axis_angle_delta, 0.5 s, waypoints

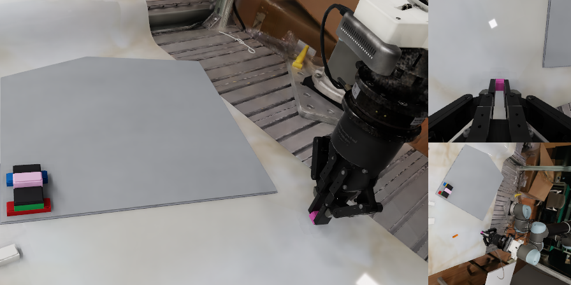R 389 189 46, 0 1 -100, -45 -89 0, 14. Camera 833 290 427, -65 -45 -61, -70 67 25

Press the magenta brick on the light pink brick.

position: 15.0 -13.3 3.6; rotation: 0.26 -0.91 0.33 6.2; gripper: 0.0
